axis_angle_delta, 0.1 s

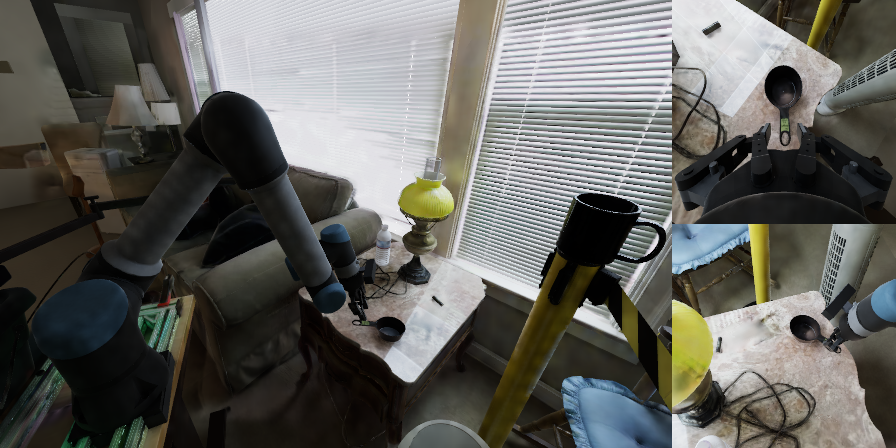R 588 102 91, 27 -19 -94, -57 -82 0, 42. Camera 258 -466 732, 34 82 -45, 92 -39 0

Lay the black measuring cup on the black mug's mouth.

position: 1.1 -1.0 -3.6; rotation: 0.00 0.00 1.00 1.9; gripper: 4.2
